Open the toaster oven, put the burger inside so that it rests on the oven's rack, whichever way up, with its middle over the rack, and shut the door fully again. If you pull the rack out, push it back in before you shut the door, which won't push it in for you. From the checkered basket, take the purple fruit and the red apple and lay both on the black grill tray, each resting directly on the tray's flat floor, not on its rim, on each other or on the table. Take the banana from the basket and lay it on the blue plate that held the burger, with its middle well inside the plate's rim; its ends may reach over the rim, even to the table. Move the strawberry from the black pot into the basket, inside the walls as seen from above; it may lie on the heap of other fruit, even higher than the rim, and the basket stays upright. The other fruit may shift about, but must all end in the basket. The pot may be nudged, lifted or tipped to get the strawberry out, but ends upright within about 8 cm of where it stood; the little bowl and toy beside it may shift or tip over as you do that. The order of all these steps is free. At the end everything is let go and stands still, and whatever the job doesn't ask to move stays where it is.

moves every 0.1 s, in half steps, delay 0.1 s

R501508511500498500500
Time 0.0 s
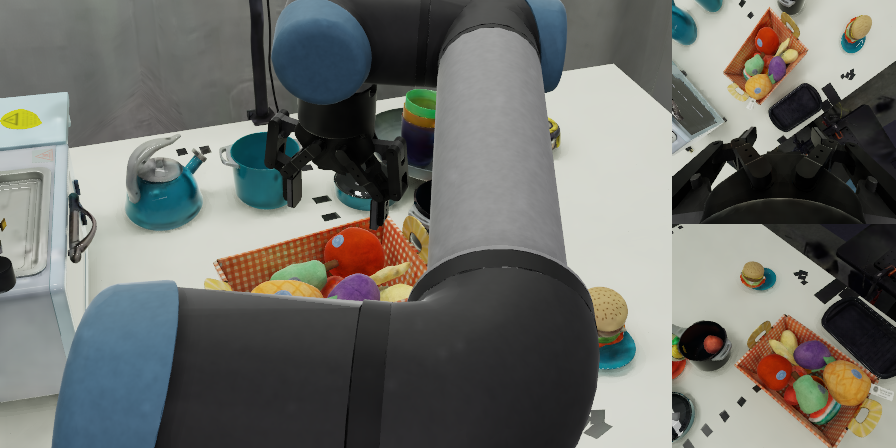C537 R502645447499600500592501461085

R506534540500490500500
R513570579500480500500
R518610606499472498500
R522638618499466498500
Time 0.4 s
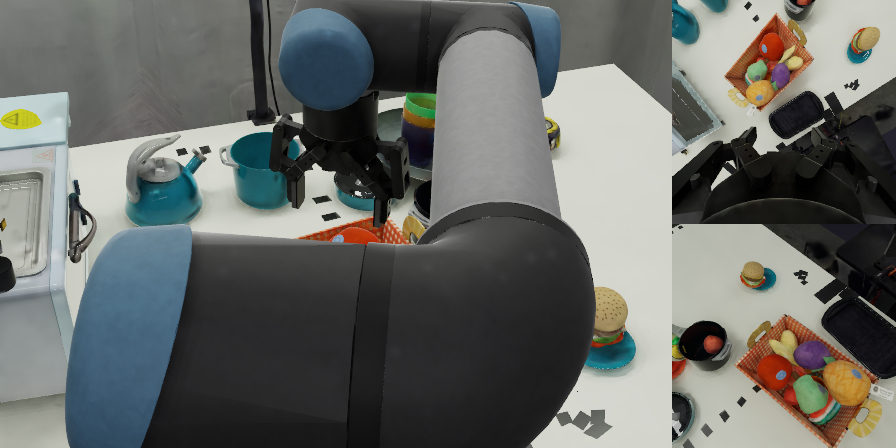C537 R503653456499600500595501468085

R523658610499464498500
R521662595500464500500
R518654572497468499500
R515626549497474499500
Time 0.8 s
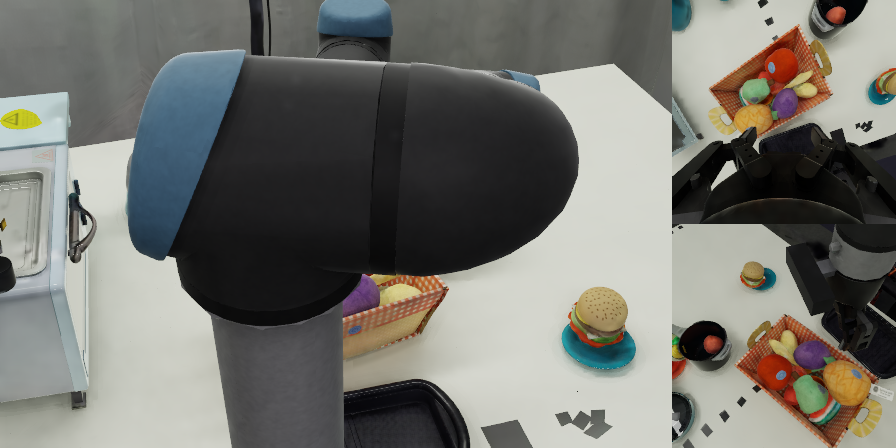C537 R507680476500600501599501490085

R509584525497482499500
R504540507500492500500
R501514497
R500506496
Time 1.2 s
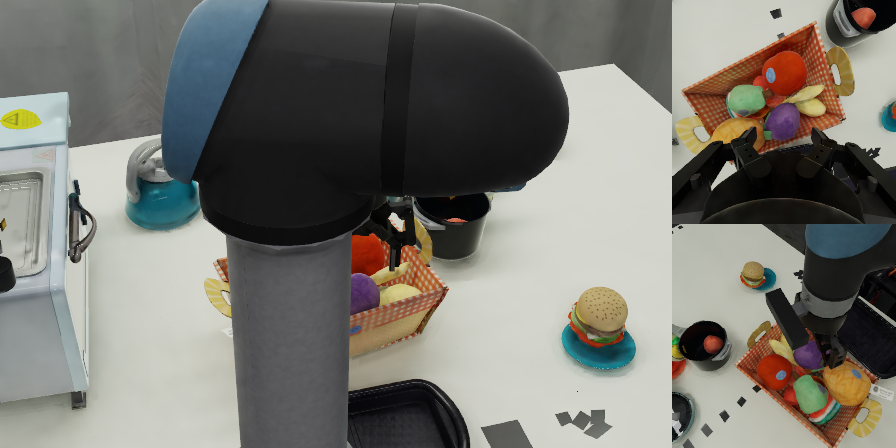C537 R508693482500600501600500500085

R500504496
R500504496
R500502496
hold
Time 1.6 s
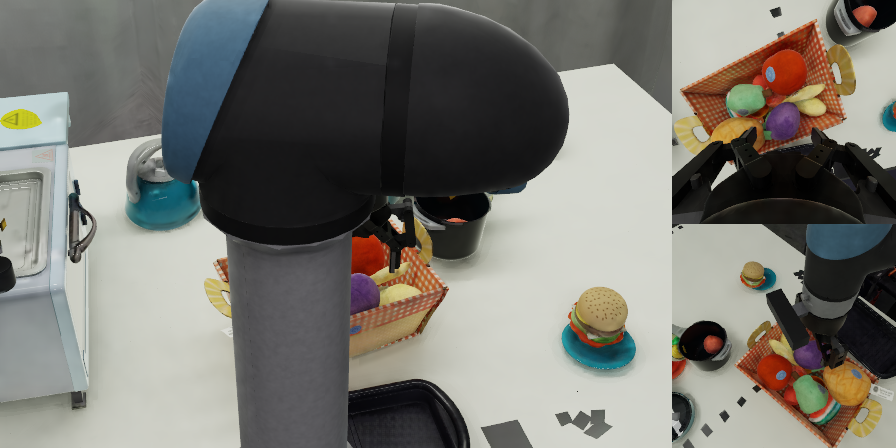C537 R508693482500600500600500500085

hold
hold
R500512500
R500524500
R498522501
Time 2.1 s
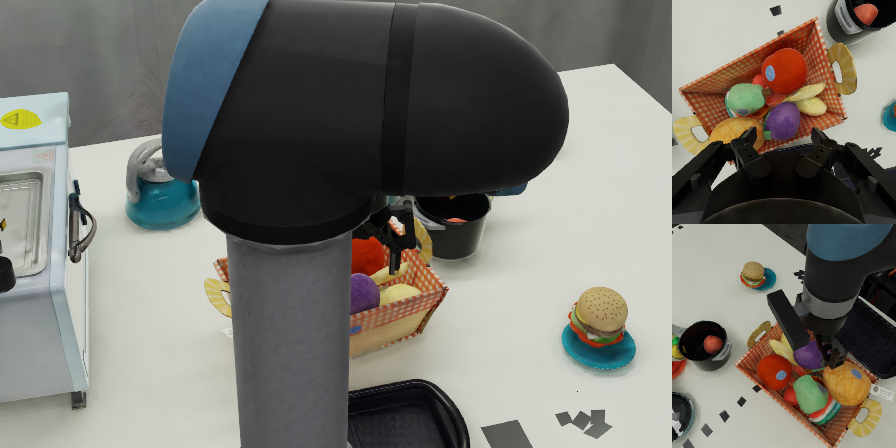C537 R508695481500600500600500500085

R500522500
R500526500
R500532500
R498532501
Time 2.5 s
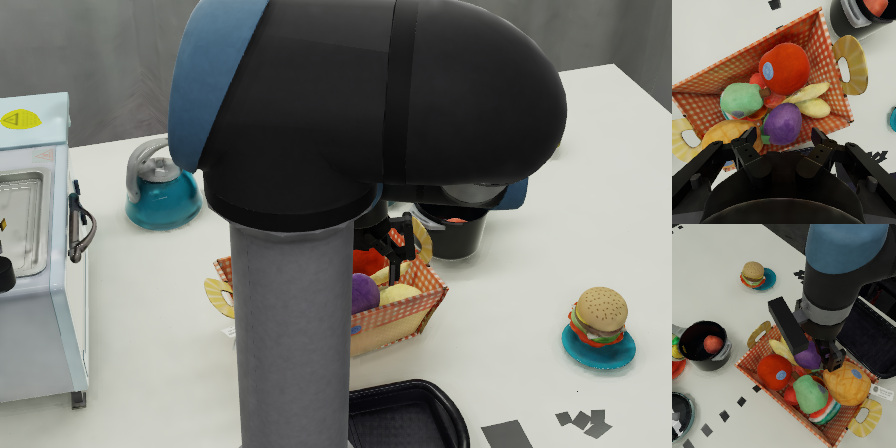C537 R508699481500600500600500500085

R498532501
R497524499
R499520498
R499518498
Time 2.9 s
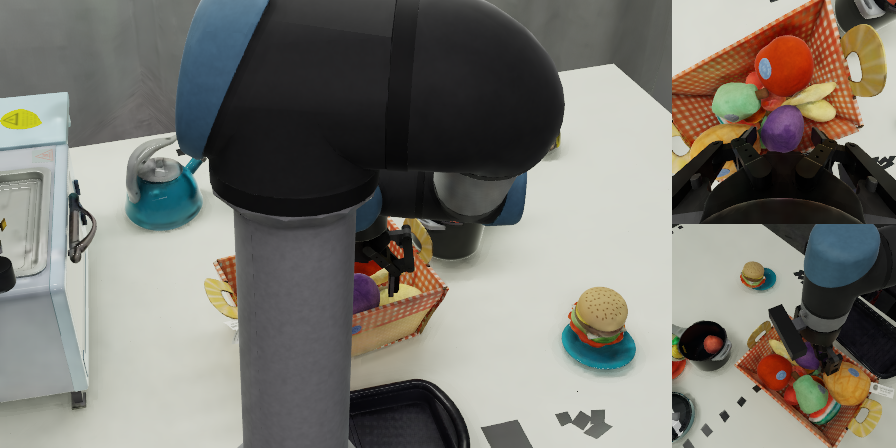C537 R508704481500600500600500500085

R499520498
R497516499
R497510499498500501460
R497506499498500501460
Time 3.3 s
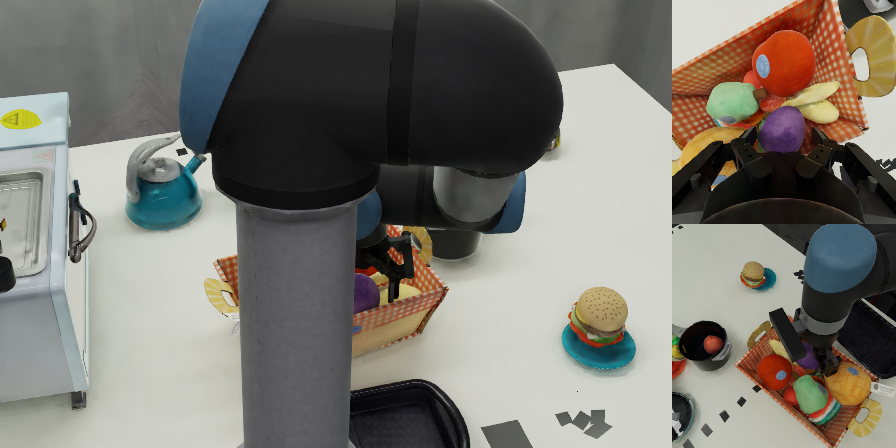C537 R508706481500600500600500500084

R499504498500500500460
R500502500500500500460
R500502500500500500460
R498500501500500500460
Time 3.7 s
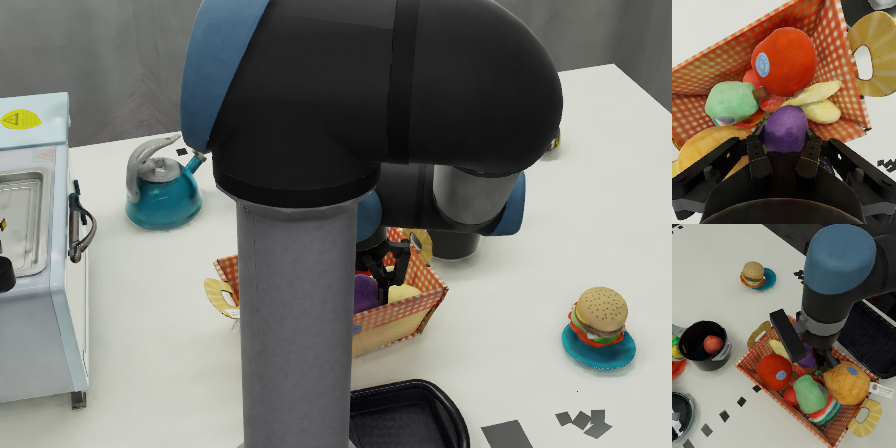C537 R508707481500600500600500500055

R500500500500500500460
hold
hold
hold
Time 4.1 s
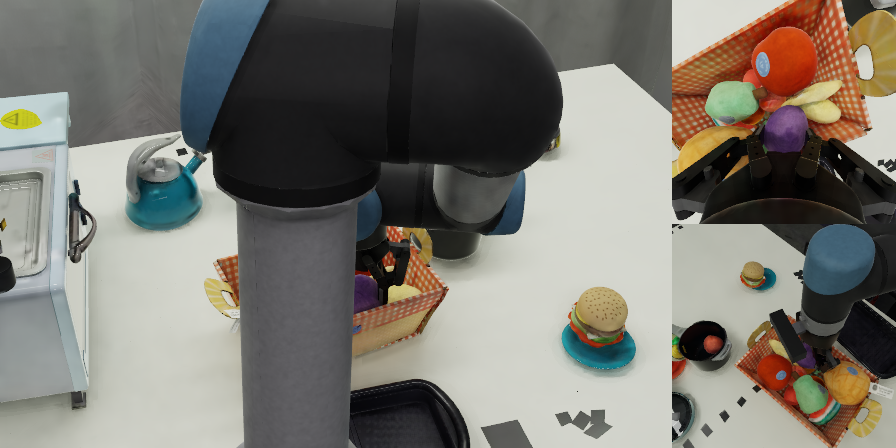C537 R508707481500600500600500500055

hold
R501478502
R500456500
R499420494
R496402484
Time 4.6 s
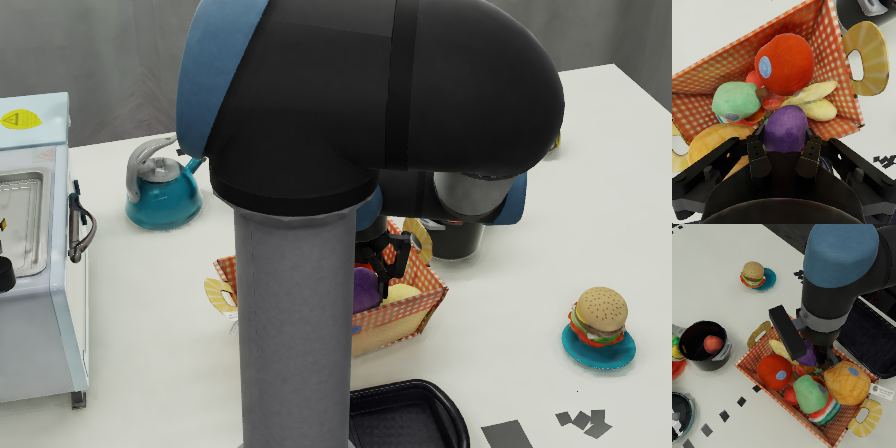C537 R508700481500600499600500500055

R492398459
R487410437
R483420421
R481424417
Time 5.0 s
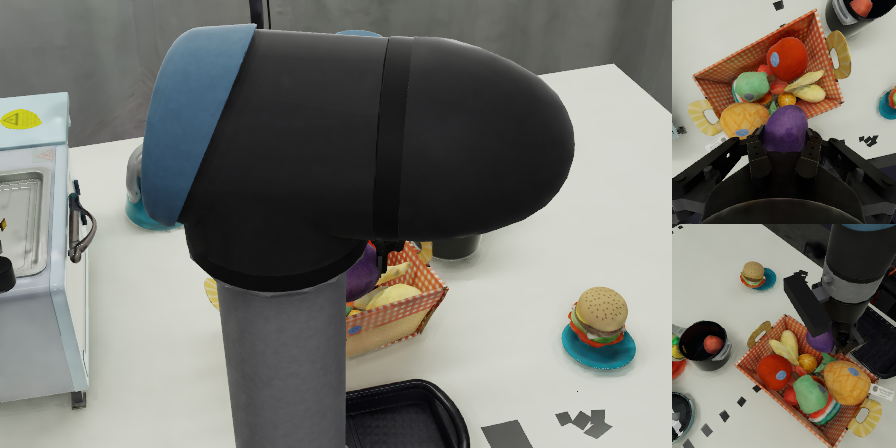C537 R506684471500600500600500500055

R487452446
R494480476
hold
hold
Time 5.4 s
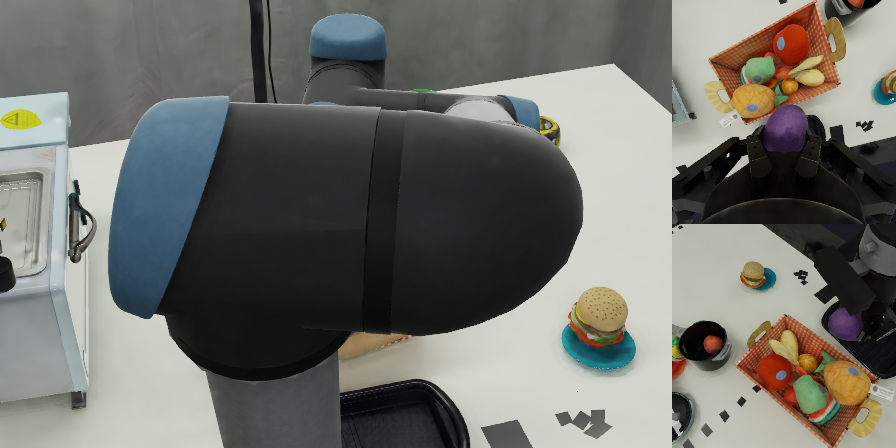C537 R505678464500600500600500500055

R497518486500494500490
R488560456500478500490
R477614415500458500490
R471648377500444500490
R471650357500440500490
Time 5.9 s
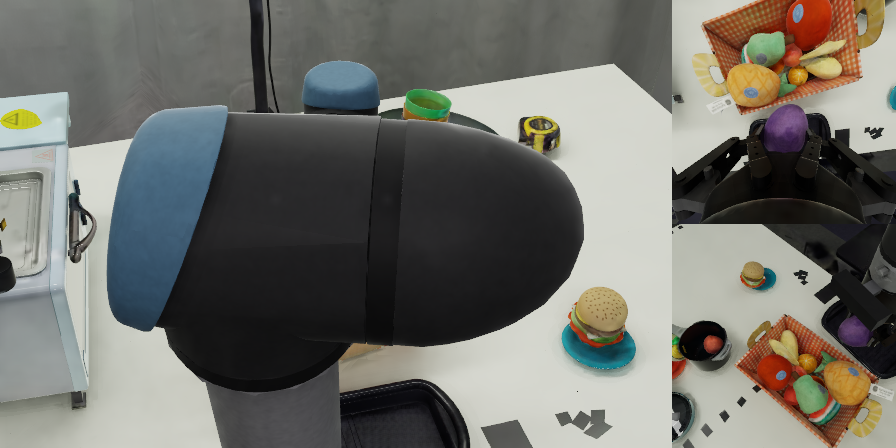C537 R502691455500600500599500516055

R477626363500446500490
R484582402502462499490
R492536452502482499490
R498508488
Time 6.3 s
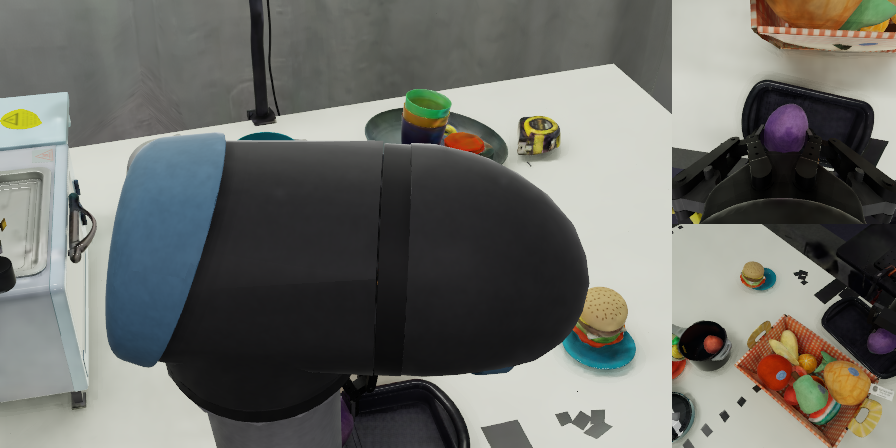C537 R498712432500600500589500545055

R500498500
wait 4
R500508500
R500514500
R500524500
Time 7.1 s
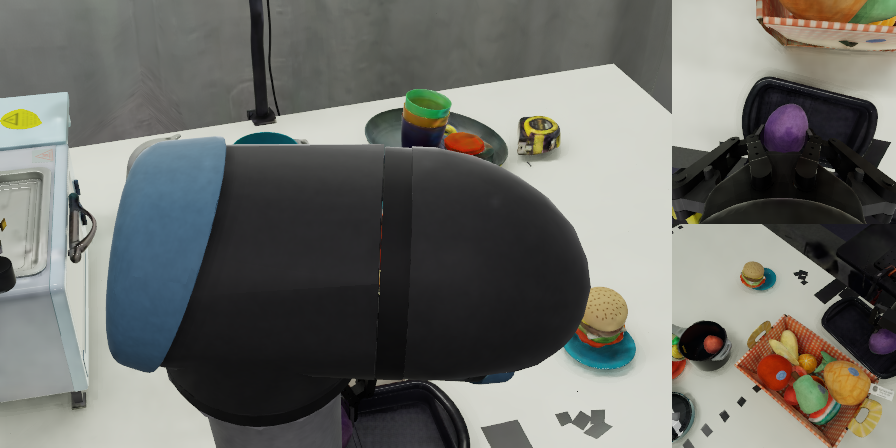C537 R498713432500600500589500545055

R500526500
R499524498
R499518498
R499510498498500501529
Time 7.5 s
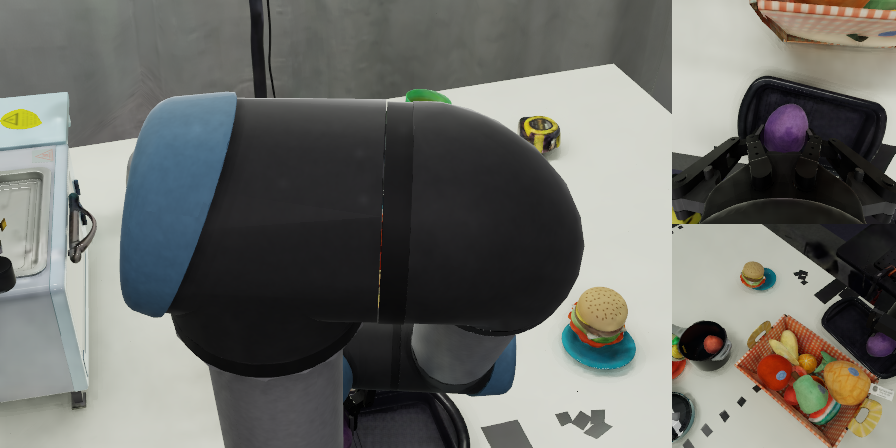C537 R498717432500600500589500545055

R501506497498500501529
R501502497500500500529
R502500499500500500521
R500500500500500500509
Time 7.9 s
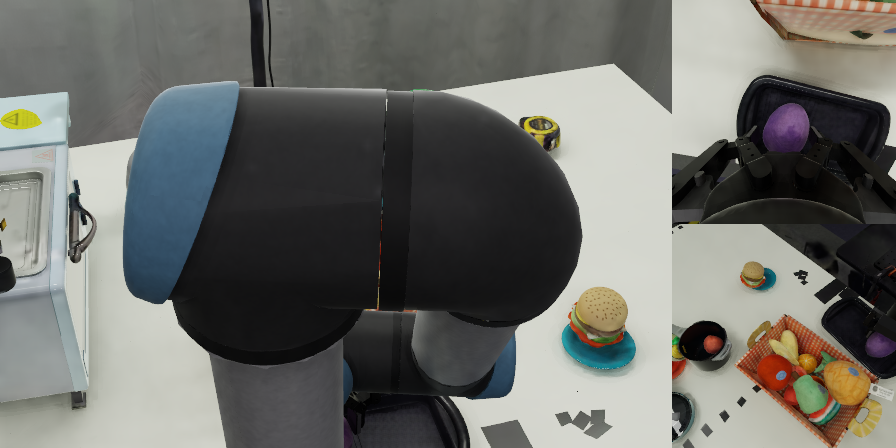C537 R498717432500600500589500546080

hold
hold
hold
hold
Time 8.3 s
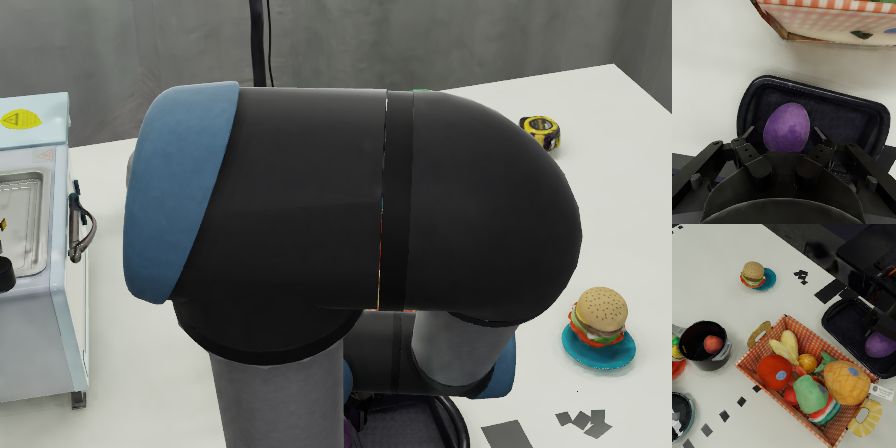C537 R498717432500600500589500546084

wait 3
R499454503
R500406504500496500500
R498378522500480500500
R497388533500466500500
R495406546500458500500
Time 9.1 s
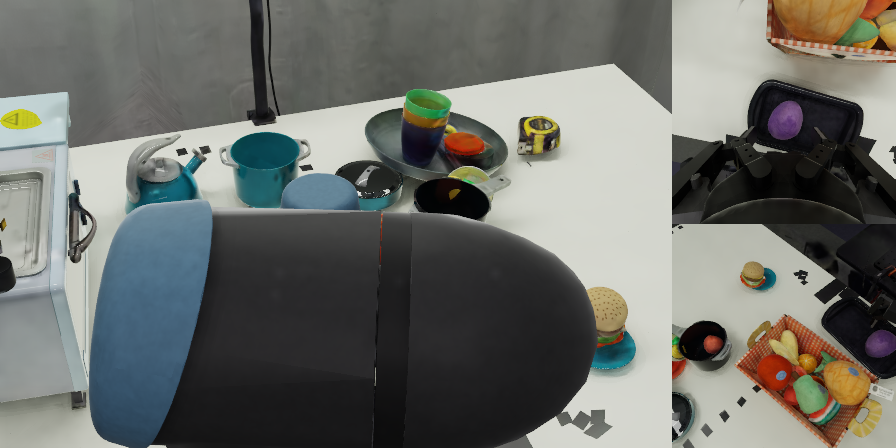C537 R498702434500600499586501552084

R495414546502456499500
R493422547502456499500
R495422546500454500500
R497450529500472500500
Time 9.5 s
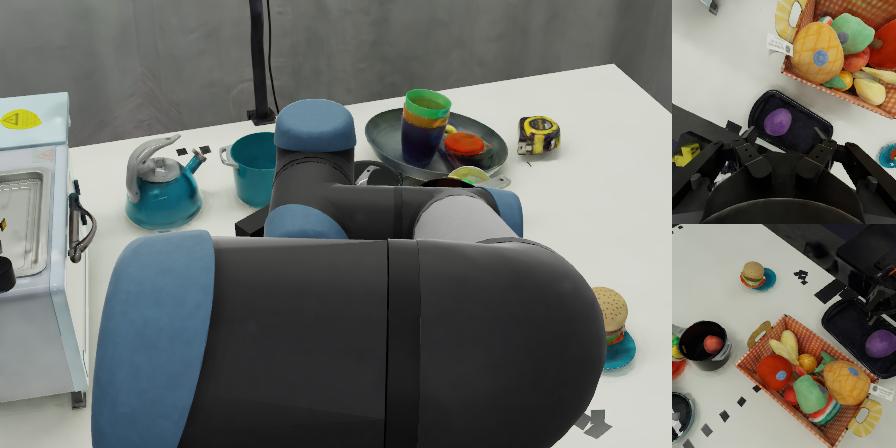C537 R497685443500600500566500575084

R499478514500488500500
hold
hold
hold
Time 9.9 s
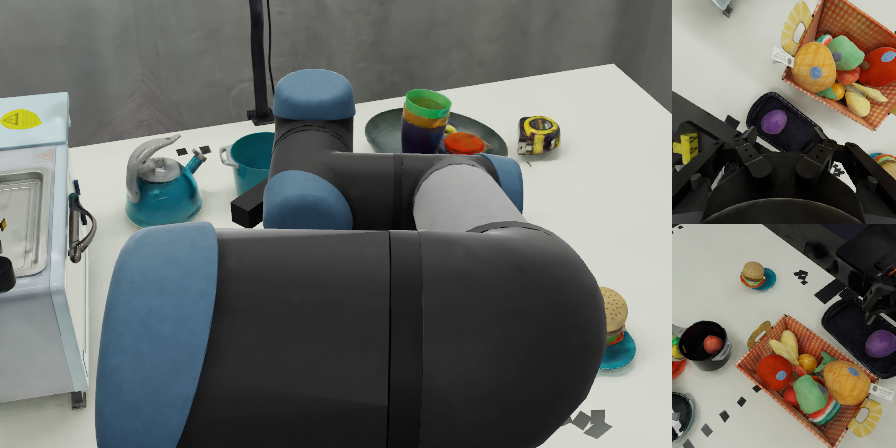C537 R497683445500600500562500578084

hold
R502498512500498500500
R506494549500494500500
R514492599500490500500
R522498647500488500500
R532512678500486500500
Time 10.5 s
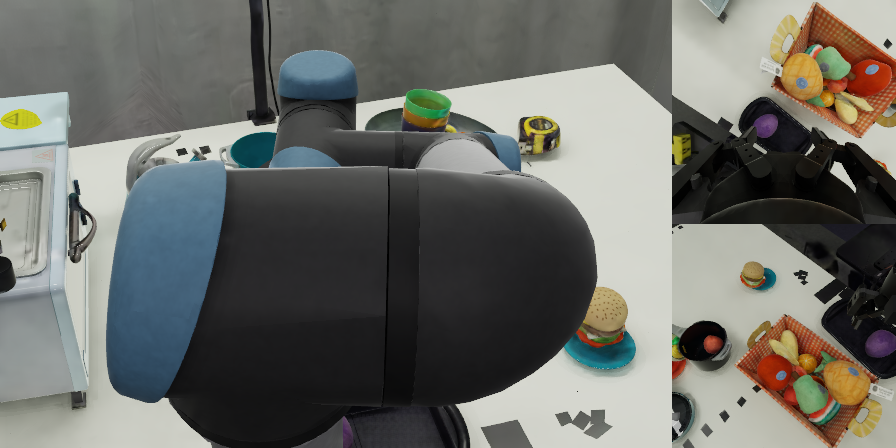C537 R499682460500600500558500582084

R537532693500484500500
R541550691500484500500
R539562672500486500500
R533560634500490500500
